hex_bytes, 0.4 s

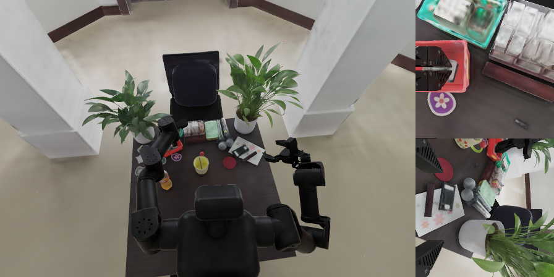R 339 1106 599, -54 58 61, 75 0 66, 108. L -227 1271 714, -4 100 7, 50 8 -86, 5. Camera 1323, 0 86 51, 100 0 0

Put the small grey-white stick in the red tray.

8008008008008008000007FD800804800800800D67
